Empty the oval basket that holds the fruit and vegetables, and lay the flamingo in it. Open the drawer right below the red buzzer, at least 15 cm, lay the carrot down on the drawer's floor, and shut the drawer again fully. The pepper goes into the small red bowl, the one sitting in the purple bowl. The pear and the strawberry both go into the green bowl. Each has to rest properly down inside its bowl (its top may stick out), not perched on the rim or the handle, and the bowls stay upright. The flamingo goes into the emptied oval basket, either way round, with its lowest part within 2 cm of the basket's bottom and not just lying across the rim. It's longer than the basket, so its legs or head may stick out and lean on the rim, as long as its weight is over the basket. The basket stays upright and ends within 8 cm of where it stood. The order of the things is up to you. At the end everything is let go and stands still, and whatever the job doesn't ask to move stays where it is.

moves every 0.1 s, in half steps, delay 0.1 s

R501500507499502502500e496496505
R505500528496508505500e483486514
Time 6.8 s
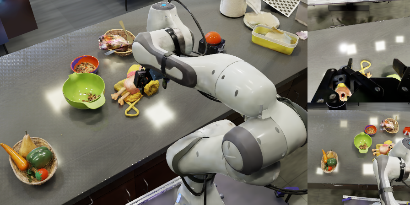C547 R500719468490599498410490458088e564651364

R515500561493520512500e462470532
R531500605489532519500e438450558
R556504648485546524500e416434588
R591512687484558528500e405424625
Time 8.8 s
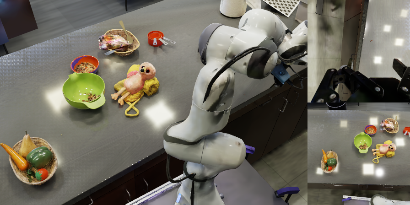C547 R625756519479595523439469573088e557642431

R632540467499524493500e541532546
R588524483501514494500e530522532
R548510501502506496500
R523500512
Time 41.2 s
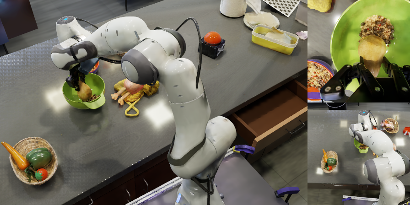C547 R417765522499600499460499409045e501658445

hold
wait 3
R500498500500502500540
R500498500500502500540
R500498500500502500540
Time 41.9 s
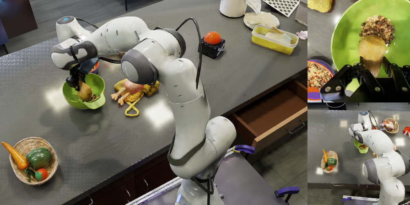C547 R418765522499600500460499409048e501658445

R501498498500502500535
R501500498500502500527
R501500498500502500518
R501500498500500500509
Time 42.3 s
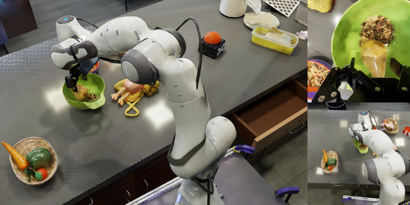C547 R418764522498600500459499409083e501657445

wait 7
R499480497
R499460497
R493424475498490499500
R491394455498478499500
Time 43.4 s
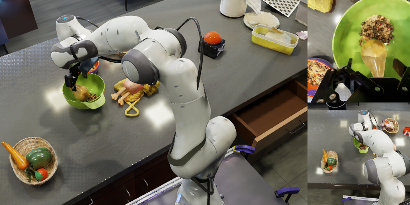C547 R417762522498600501459500409088e502656444

R484400430496468498500
R482420416496464498500
R482448410497464497500
R485476404497464497500
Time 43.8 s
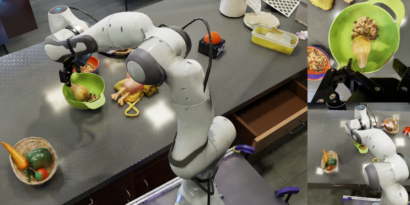C547 R414748513497600500471500404088e505651438

R486494402497462497500
R487500403497462497500
R487500405499462497500
R483498408498462499500
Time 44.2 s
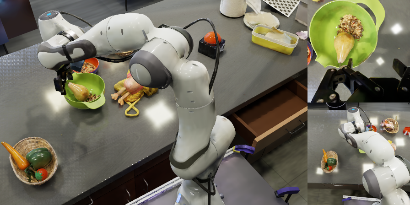C547 R410746498499600499488499401088e507648432

R481496409500462500500
R478496410499462502500
R478496410501464503500
R478496410501464503500
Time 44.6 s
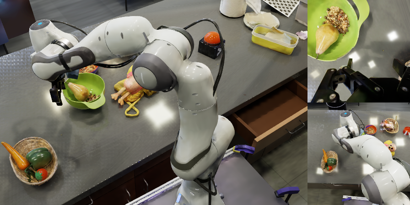C547 R407746484500600498505498400088e508646428

R478496410499464502500
R475496411499462502500
R474496413499462502500
R473496412501462503500
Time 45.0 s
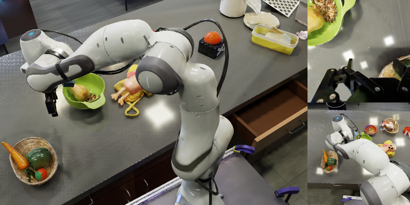C547 R403745469500600498522498402088e509644423

R473496412501462503500
R473496412501464503500
R473496412499464502500
R472494414499464502500
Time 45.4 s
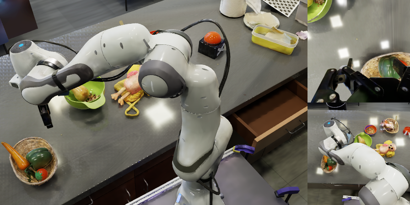C547 R399745454500600499538499408088e509643420

R471494420499464502500
R479496443499472502500
R481496453499476502500
R484496461499478502500
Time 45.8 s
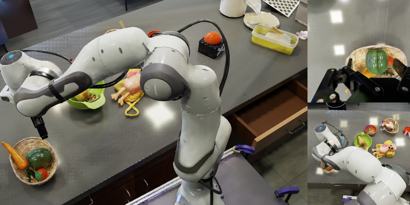C547 R396745441500600499551499414088e509643417

R483496464499480502500
R484496467499482502500
R484496471497484501500
R486496477497486501500
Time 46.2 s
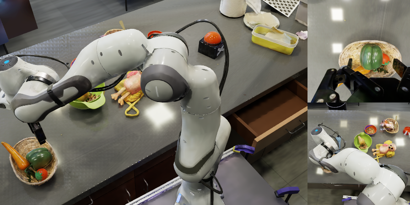C547 R395745435500600499558499419088e508643416

R486496481497488501500
R487496484497490501500
R486496483497490501500
R486498483497490501500
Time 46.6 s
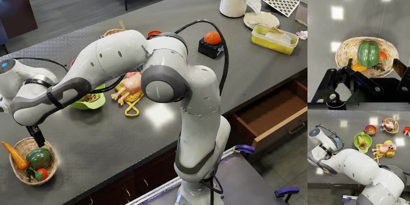C547 R394745432500600499561499421088e508643416

R486498487497490501500
R488498493497492501500
R488498497497494501500
R489498500
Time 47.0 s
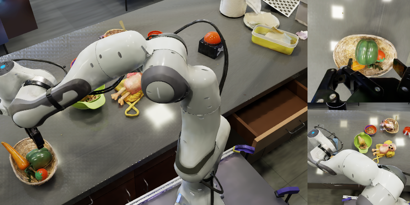C547 R394745430500600499563499423088e508643415

R488498502
R488498502
R488498502
R488498502
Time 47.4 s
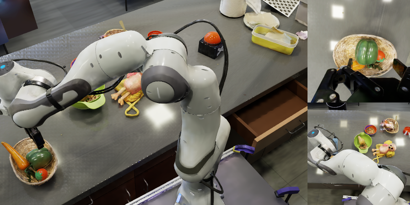C547 R393745430500600499564499423088e508643415

R489498500
R491500501
R494502499
R496504498
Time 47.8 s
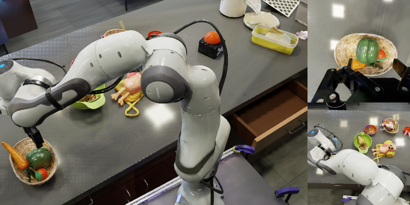C547 R392744430500600499565499424088e508643415

hold
hold
hold
R503498499
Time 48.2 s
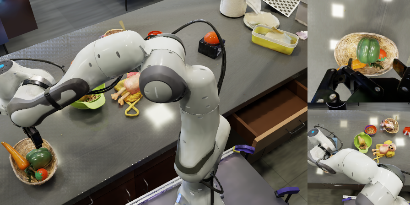C547 R392745430500600498565499424088e507643416

R503498497
R503498497
R503498497
R504498500
R504498500
R504498500
R504498500
R504498500
R504498500
R504518502
R502540501
R502570501
R499594502502502501500
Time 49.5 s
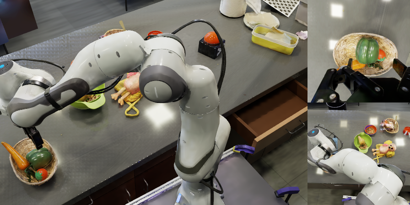C547 R393746430501600497565497424088e506644416

R494606504
R492590508505502504500
R492578509505504504500
R491566511507504505500
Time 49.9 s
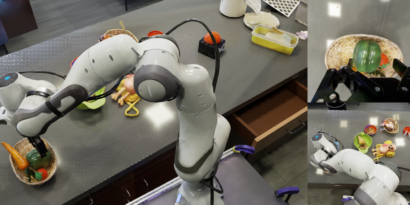C547 R393758429502600495565495424088e503646419

R491556511507504505500
R492552509507504503500
R492546508507504503500
R492540508507504503500
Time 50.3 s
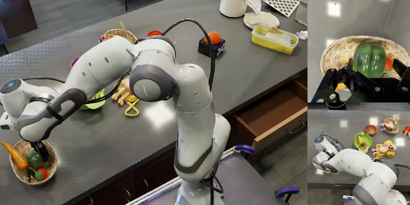C547 R393765429502600495565495424088e501647420

R492538508507502505500
R492536508507502505500
R494534508507502503500
R494534508507502503500
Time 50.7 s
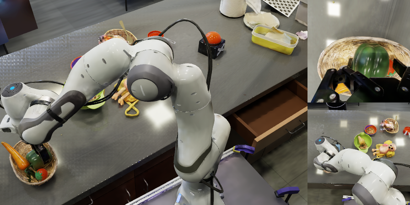C547 R393769429502600495565495424088e499649421

R492528508507502503500
R492524508507504505500
R493520506507504505500
R493516506507504503500
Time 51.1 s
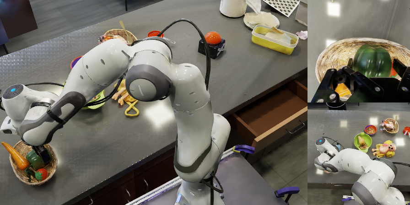C547 R393771429502600495565495424088e498649422

R493514506507502503500
R493514506507502503500
R494514504507502503500
R497512501
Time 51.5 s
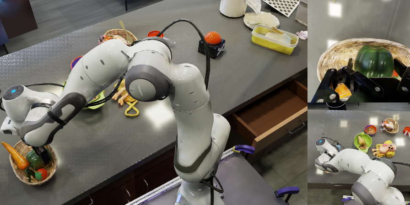C547 R392772430501600497564497424088e498649422

R498506499
hold
hold
R501496503
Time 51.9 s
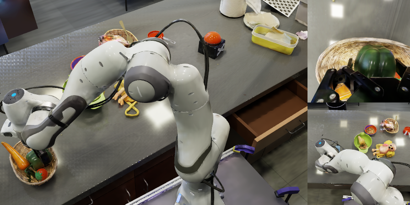C547 R392773430500600498564499423088e497650421

R501496503
hold
hold
hold
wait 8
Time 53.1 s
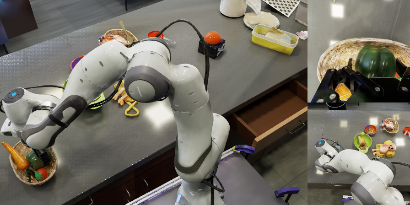C547 R392773430500600499564499423088e497650421

R503500499498500499460
R503500499498500499460
R503500499498500499460
R503502499498500499460
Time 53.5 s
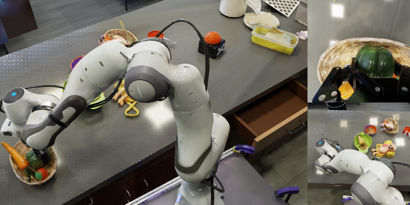C547 R392772430499600499564499423074e497650421

R503504499498500499460
R503504499498500499460
R503504499498500499460
R503504499
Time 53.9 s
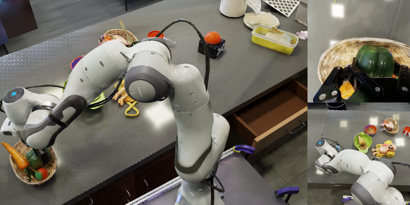C547 R392772431499600499564499423073e498649421

R503504497
R502504496
R502504496
R502488496
R502472496
R502436496
R501402498
R497374501
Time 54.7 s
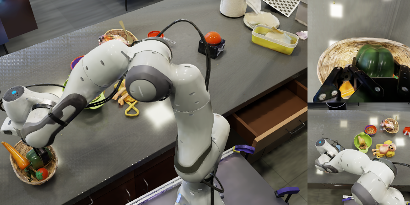C547 R393770430500600497564498423073e499649421

R496362500
R497360501
R497364501
R497404501
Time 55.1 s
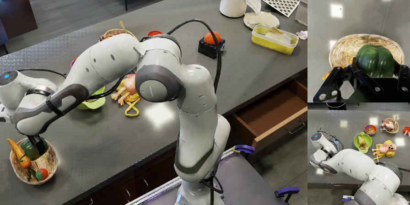C547 R393752430500600498564498423073e505645417

R496440500
R496472500
R494488499
R493490501
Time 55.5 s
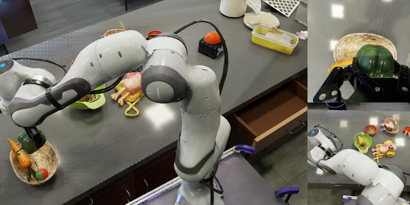C547 R393744430500600498564499423073e508643415

R493490501
R493490501
R493492501
R494494499
R496498498
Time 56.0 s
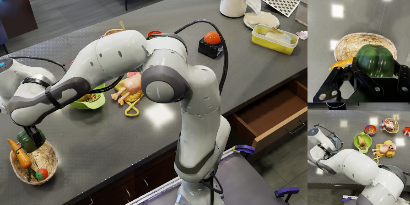C547 R392743430500600498564499423073e508643415

hold
hold
R498504499
hold
hold
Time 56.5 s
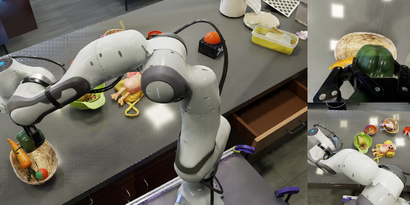C547 R392743430500600498564499423073e508643416

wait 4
R504500521502506501490
R510500543501512503490
R515500572501522503490
R518500589502528505490
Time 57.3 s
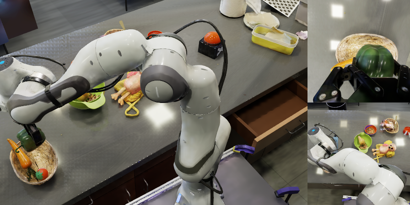C547 R393743433500600498562498422073e508643416

R521500598502534505490
R515498572502526505490
R514498569503528508490
R513498571503530508490
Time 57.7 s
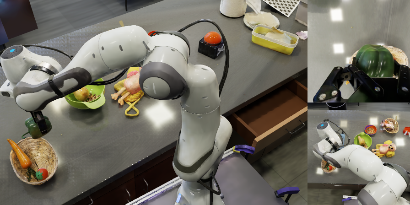C547 R396743447499600498552498415073e509643419

R516498583505532509490
R515498567503526508490
R516498570503528508490
R516498574503530508490
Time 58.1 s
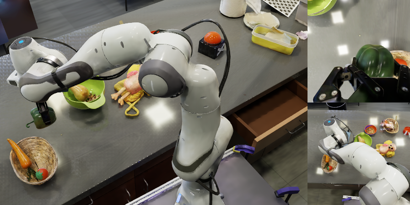C547 R398743458497600498541500409073e510643421

R518498584505534509490
R514498569503526508490
R513500571503528508490
R511500575503530508490
